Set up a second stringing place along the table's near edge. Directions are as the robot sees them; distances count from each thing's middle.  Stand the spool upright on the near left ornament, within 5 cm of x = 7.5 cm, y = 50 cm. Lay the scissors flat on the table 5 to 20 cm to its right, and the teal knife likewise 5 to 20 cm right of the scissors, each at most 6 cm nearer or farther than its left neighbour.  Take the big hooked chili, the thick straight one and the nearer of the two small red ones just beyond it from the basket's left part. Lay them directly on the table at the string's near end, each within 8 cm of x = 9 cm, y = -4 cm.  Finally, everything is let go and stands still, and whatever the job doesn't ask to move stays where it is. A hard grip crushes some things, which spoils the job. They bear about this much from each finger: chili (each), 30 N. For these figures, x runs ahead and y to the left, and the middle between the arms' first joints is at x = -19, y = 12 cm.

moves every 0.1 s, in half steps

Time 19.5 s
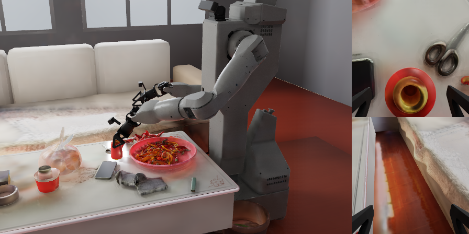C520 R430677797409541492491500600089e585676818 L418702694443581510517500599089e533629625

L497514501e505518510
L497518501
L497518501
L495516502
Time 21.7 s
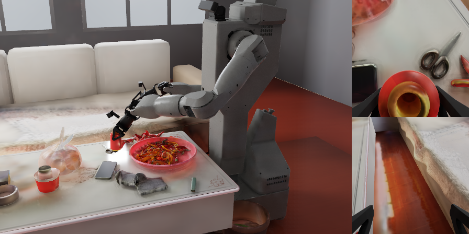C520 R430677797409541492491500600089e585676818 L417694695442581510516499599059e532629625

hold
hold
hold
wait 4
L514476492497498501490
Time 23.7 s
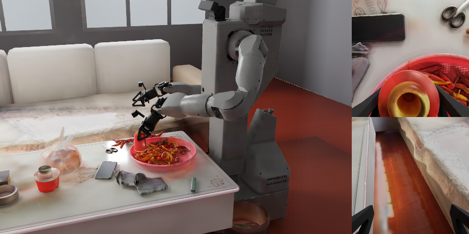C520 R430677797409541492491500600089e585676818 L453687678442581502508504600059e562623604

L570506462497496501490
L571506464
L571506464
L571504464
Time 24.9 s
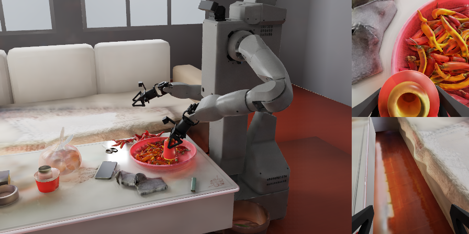C520 R430677797409541492491500600089e585676818 L491689658441581499506505600059e602607594

L573504465500502500490
L573504465
L571504462501502498490
L571504464
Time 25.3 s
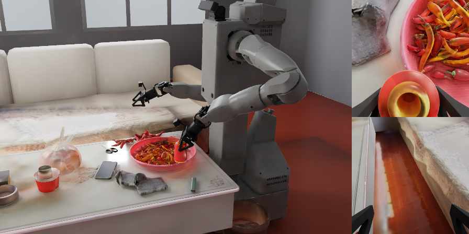C520 R430677797409541492491500600089e585676818 L503689652442581501508505600059e614599593

L571502464
L571502464500502500490
L573504465503504499490
L573504463
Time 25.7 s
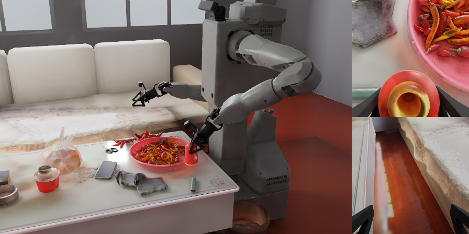C520 R430677797409541492491500600089e585676818 L516689646442581503510503599059e626589594

L571504462501502498490
L572504467
L570502466502504501490
L572506467
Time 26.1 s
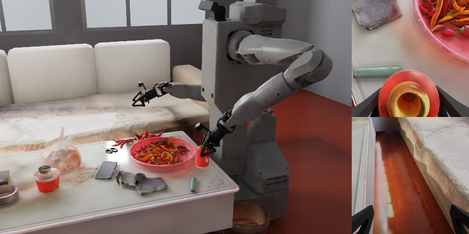C520 R430677797409541492491500600089e585676818 L529690640441581506512502599059e636578598

L573512463501502498490e525436513
L568526465501502496490e509450505
L567536469503506497490e501462503
L560538482503506497490e499474502
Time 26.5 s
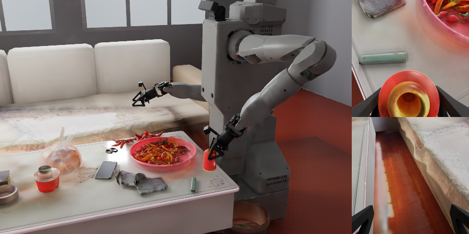C520 R430677797409541492491500600089e585676818 L537691635441580508515501599059e639570599

L550546486
L527542491
L509534499502502501490
L502528505
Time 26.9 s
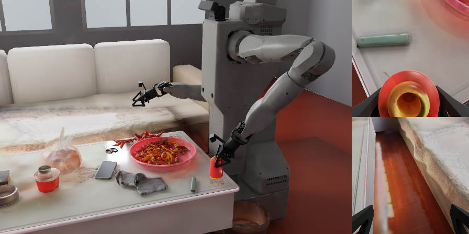C520 R430677797409541492491500600089e585676818 L544700631442581508515501599059e638570599

L503518503
L505518504
L502516505
L502518505
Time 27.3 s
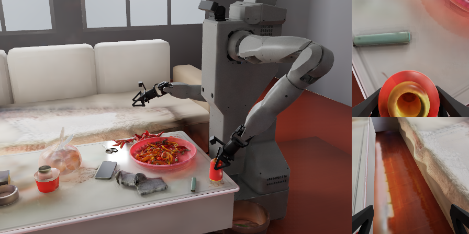C520 R430677797409541492491500600089e585676818 L545703631442581509516500599059e637573598

L502518507
L502518505
L502516505
L503510503
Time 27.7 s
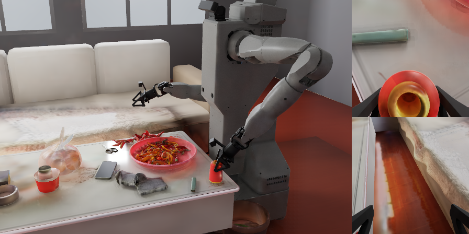C520 R430677797409541492491500600089e585676818 L545705632442581509516500599059e636575598

L503506503
L501502503
L501502503
L503502503
L503502503
L500502504
hold
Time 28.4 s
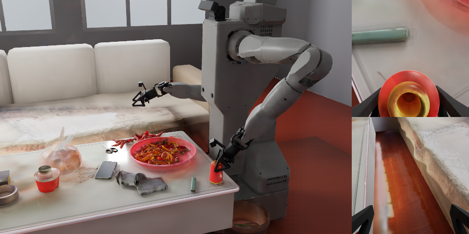C520 R430677797409541492491500600089e585676818 L545706632442581510516500599059e636575598

hold
hold
hold
L501500498501500498531
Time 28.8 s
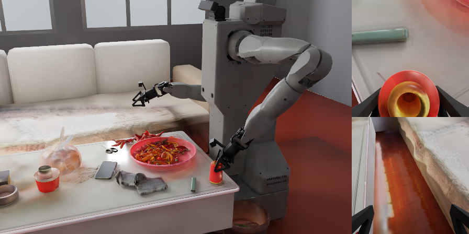C520 R430677797409541492491500600089e585676818 L545706632442581510516500599060e636575598

L500500500501500498531
L501500498500500500528
L500500500500500500508
hold
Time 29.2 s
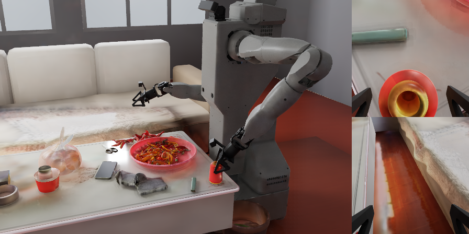C520 R430677797409541492491500600089e585676818 L545706632442581510516500599088e636575598

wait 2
L503478499
L504458500
L507436498500502500500
L505428491498504499500
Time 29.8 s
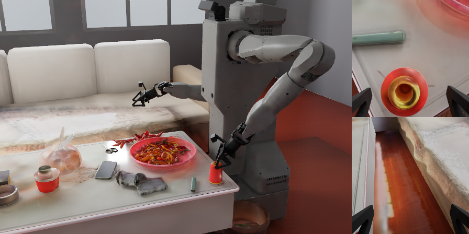C520 R430677797409541492491500600089e585676818 L546700633443581511517499598088e638570599

L491428501496506499500
L479432510496508499500
L459448523496510499500e494484500
L448462532498510499500e483508489
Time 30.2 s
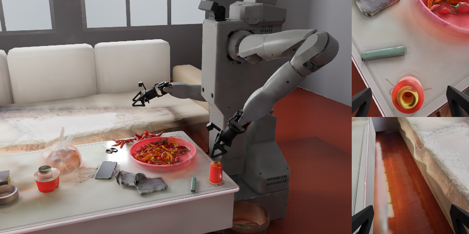C520 R430677797409541492491500600089e585676818 L542687634444582512523501597088e641562601

L445484539499510497500
L450500548502510494500
L437500545501510498500
L427496543499510502500
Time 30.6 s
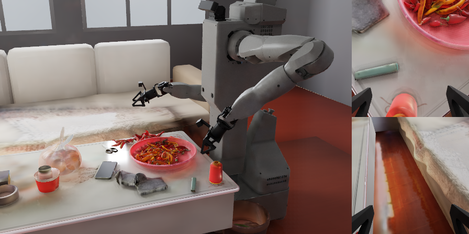C520 R430677797409541492491500600089e585676818 L531685641448584514529502596088e636570598

L433500544498510499500
L435502544500510500500
L432502541500510500500
L430502538498510499500
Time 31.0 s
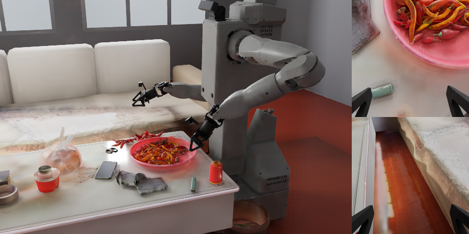C520 R430677797409541492491500600089e585676818 L518686649450585517537503593088e627585595

L430500540498510499500
L429500542499510502500
L431502543500510500500
L432502541500510500500
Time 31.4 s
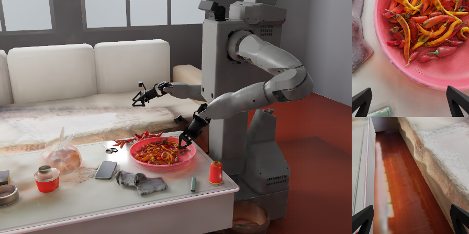C520 R430677797409541492491500600089e585676818 L506687657453586519542503590088e617598594

L430498540500510500500
L430498540499510502500
L430500540497508501500
L431500543498508499500
